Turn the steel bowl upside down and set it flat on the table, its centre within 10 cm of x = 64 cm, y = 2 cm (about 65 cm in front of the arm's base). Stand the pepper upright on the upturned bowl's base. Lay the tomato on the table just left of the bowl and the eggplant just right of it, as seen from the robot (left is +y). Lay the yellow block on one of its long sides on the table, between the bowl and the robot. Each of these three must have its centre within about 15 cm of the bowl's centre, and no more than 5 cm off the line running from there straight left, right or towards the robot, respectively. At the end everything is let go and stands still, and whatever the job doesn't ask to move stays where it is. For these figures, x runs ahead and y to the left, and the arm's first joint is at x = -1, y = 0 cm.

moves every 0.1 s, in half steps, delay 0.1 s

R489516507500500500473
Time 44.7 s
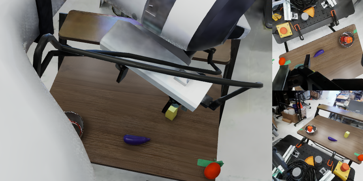C556 R499613321472596496418479553089e457553223

R478534516500498500473
R458568533503490499476
R447588542503484497486
R439604548506474495495
R438604550506466494500
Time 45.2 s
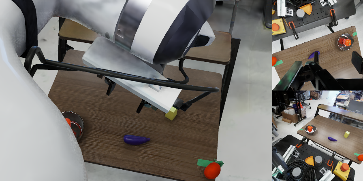C556 R490628328474596494413479544062e457553224

R436604549508458494500
R438604550509452492500
R440604550509448490500
R440602550509444490500
R438602550511442491500
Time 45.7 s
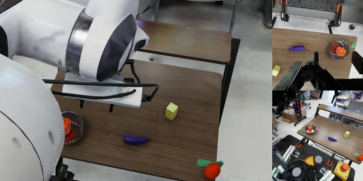C556 R473655340484598492401484501062e458553235

R440604550511442491500
R441604548511444491500
R438604550509446492500
R440602550509452492500
R439602552509456492500
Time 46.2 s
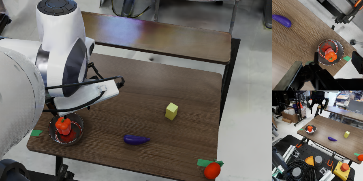C556 R457682353495600495414493450062e457555255

R439600554508464494500
R439602552506470495500
R450584545503480497500
R457568537503490499500
R476536524
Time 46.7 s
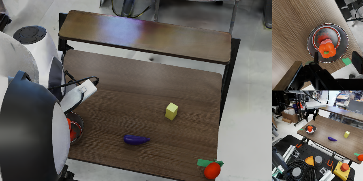C556 R441708364499600499431499428062e454564278

R485522514
R494506506
R497500503
hold
hold
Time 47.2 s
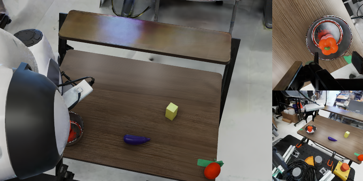C556 R439712367499600500431500427062e453567283

hold
R499512502499502497500
R499524504499504497500
R497548510500508500500
R496562511502510501500
R498566508500506500500
R496562507
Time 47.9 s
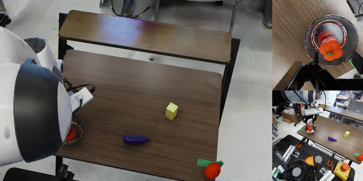C556 R438722368500600499427500431062e452572289

R498544506
R501536504
R501520503
R501512503
R501504503
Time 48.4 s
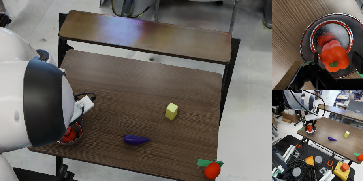C556 R438732368500600499427499432062e451578296

hold
hold
hold
R499502502500502500460
R500502500500502500460
R500500500500500500460
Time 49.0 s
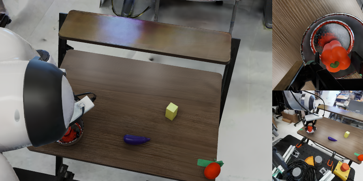C556 R438732368500600499426500432054e451579296

R500500500502500501460
R500500500500500500460
R501500498500500500460
R501500498500500500460
R501482498
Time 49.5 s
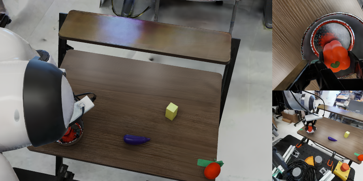C556 R438732369500600500427500432046e451578295

R501462498
R501422504
R501396511498502499490
R515420553498510499490
R527458595499516502490
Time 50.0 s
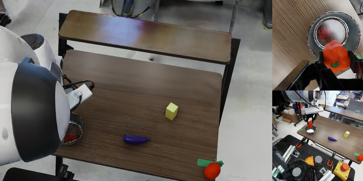C556 R439716371501600500425500434046e452572290

R534502624499516502490
R531510621498516499490
R526508617498518499490
R527514618500518500490
R529530612500516500490
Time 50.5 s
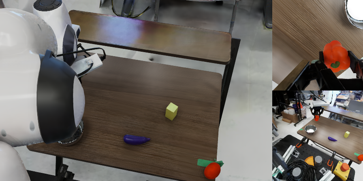C556 R447715400500600500416500446046e453585301

R529540606500514500490
R517546577499510502490
R511552550499508502490
R504548520
R499538510
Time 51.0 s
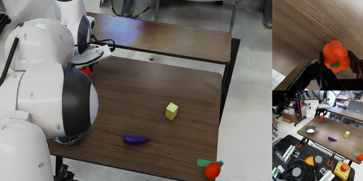C556 R452728419500600500411500455046e454606313

R501520504
R501512503
R501502503
hold
R501498504
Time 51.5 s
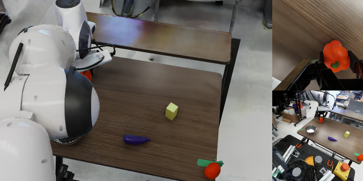C556 R452733419500600500411500455046e454610315

R501498504
hold
hold
hold
R500498500500500500518
R500498500500500500518
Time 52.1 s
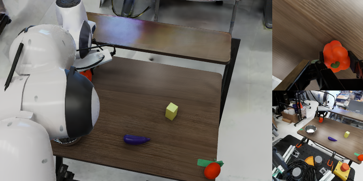C556 R452732420500600500411500455046e454611315

R500498500500500500518
R500498500500500500512
R501478498
R501458498
R499428491500490506500
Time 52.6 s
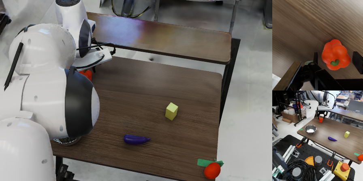C556 R452730420500600500410500455064e455609314

R497414484500482513500
R496442472505466525500
R495478463506452533500
R492508460507450538500
R493506464507452538500
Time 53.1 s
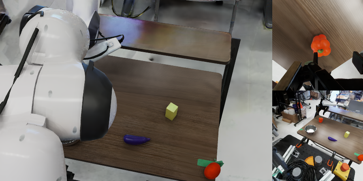C556 R451716414481598500429486431064e464597309

R486500464507450538500
R487504462507450538500
R491510462507450538500
R491510463507450538500
R489508461506450535500
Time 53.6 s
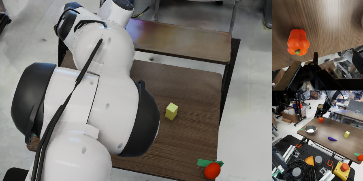C556 R448717404451587489475474407064e480600307

R487510460506450535500
R489510457506450535500
R492512453506452535500
R492510451505460529500
R490508453505466525500
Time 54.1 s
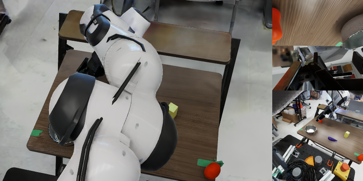C556 R446720391435569467527480406064e489613308

R491504463502480513500
R495502475501492504500
R499502489
R498500493
hold
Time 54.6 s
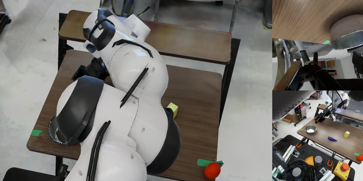C556 R445720385434564460540485410064e491615308

R498504499
R498504499
hold
hold
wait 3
R493506496500500500481
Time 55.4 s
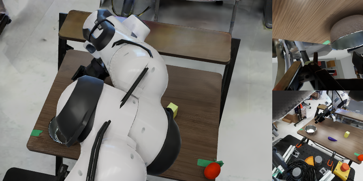C556 R444720384434564460540485410064e491615308

R487512489500500500481
R473526481500500500484
R466532476500500500493
R462534475
R465530478
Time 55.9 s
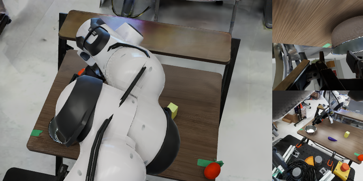C556 R439726380434564460541485410045e490615308

R474522483
R481518488
R487510494
R490506497
hold
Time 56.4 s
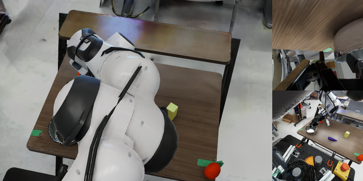C556 R433732377434564460540485410045e490615309

hold
hold
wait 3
R503500499500500500460
R501500498500500500460
R501500498500500500460
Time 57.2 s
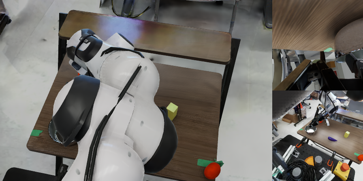C556 R433732377434564460540485410037e489615309

R500500500500500500468
R500500500500500500477
R500500500500500500486
R500500500500500500493
R500500500500500500493
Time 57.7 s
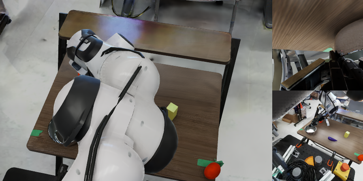C556 R433732377434564460540485410008e489614308

R500478500500500500493
R500458500
R518444508510504482493
R536448518520508462493
R546464519528510450493
R545478518529510448493
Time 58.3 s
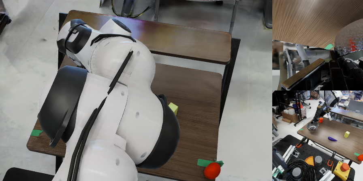C556 R438721381445578470534488407008e486600304

R550496522530512446493
R550496522530512446493
R549494524530512445493
R551494525530512446493
R550500527527510448493
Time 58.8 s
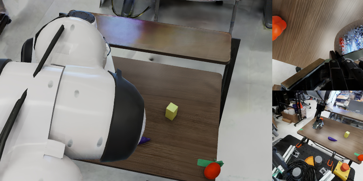C556 R451718387488599498521501402008e471581296

R551500525527510448493
R547498525526510452493
R541498524527508456493
R543498522524508457493
R543500524524508457493
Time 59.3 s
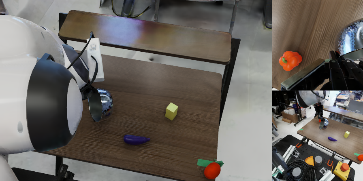C556 R464717393530593520516516403007e451579296

R541500528527510454493
R545498531528510452493
R547500532529510448493
R548500532532510447493
R550502535532508445493
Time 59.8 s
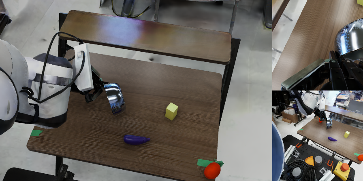C556 R476716399568565534517532407007e430590299

R548504532532508445493
R547508532529510448493
R540512532528508452493
R531518527522506463493
R526522523518506470493
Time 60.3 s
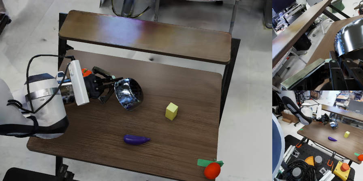C556 R488718405591518539527545415007e414616303

R514526515509504484493
R505532510505502491493
R501524504
R497514503
R497508503
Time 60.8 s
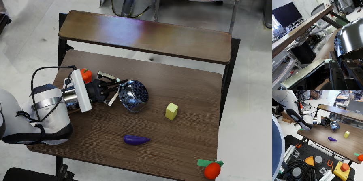C556 R491724407593505537531547417007e414632306

hold
hold
hold
hold
R500500500500500500523
R500498500500500500523
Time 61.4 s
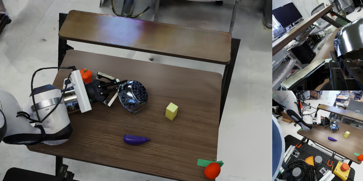C556 R491725408593504537531547417008e414633306

R500498500500500500522
R500498500500500500513
R494504498498500506500
R489508496497500510500
R480516490493500515500
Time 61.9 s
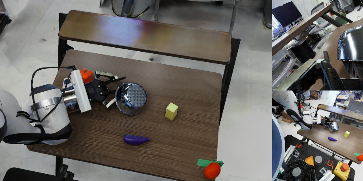C556 R490725408593506537530547417030e414632306

R477522486492500518500
R471526485491500522500
R471524485490500524500
R471526485490500524500
R472526483490500524500
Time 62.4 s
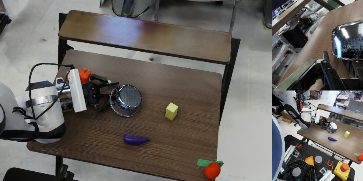C556 R483731405589526537522546414030e415623306

R468522483490502524500
R464514482490502524500
R462504482491500522500
R463504478491500520500
R469498480489500522500
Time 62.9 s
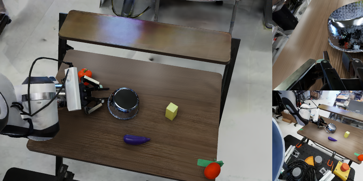C556 R473735402582547534513542410030e419613306

R474494483488502524500
R483488488490502524500
R487486489491500522500
R487488489491500520500
R487488488491500520500
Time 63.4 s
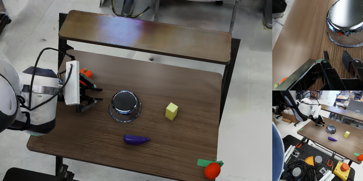C556 R467732399571565529505536407030e426602305

R492492491493500515500
R494496492495500509500
R495502494
R495504496
R501502496
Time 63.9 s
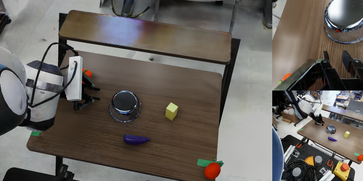C556 R466730398564572526502533406030e431596304

hold
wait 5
R518492497500502500532
R535484496498504499532
R561460492493512502529
R577440489489520503520
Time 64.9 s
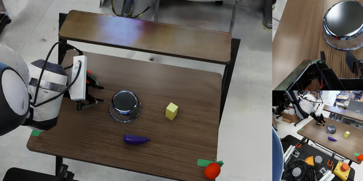C556 R471728397565572523499532405046e433595304

R588430486480532502512
R589436484477542501500
R588466488472548502500
R589488491472548504500
R593520492473544504500
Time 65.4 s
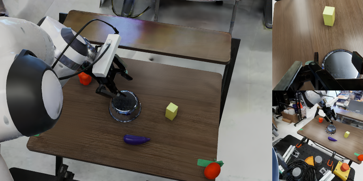C556 R495713392566574486465514407062e446593306

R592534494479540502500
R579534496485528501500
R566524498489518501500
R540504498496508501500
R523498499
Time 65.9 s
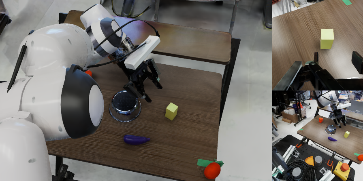C556 R517720389557571459441500419062e457612315

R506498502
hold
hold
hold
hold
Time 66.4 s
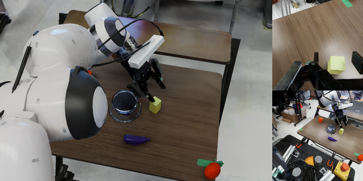C556 R518720389557571458441499419062e458613315

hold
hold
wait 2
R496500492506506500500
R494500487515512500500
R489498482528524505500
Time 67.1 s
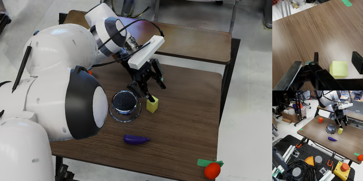C556 R518720389556572459439503421062e459611315

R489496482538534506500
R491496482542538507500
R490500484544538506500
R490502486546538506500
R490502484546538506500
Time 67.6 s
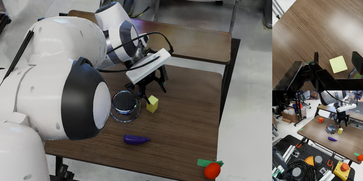C556 R516719387541587472417524450062e461596309

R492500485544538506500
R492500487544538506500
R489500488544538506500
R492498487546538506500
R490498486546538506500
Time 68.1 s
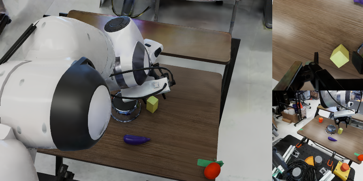C556 R514719385531595498405531496062e462584301

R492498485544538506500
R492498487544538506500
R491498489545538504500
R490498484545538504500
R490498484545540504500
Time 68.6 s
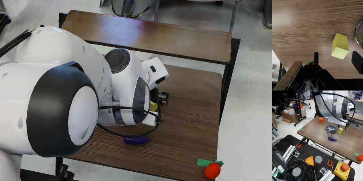C556 R513718383530591527410518541062e458580298

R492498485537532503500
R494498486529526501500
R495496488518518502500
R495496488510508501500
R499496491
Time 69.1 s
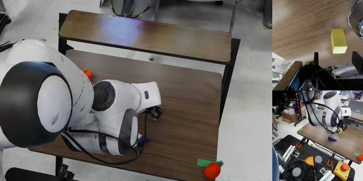C556 R511718380537583543423501564062e450583300

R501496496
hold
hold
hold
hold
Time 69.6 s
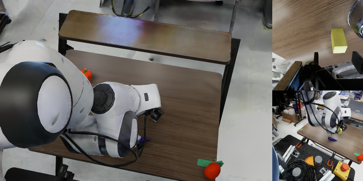C556 R511718379537582544423500564062e448584300

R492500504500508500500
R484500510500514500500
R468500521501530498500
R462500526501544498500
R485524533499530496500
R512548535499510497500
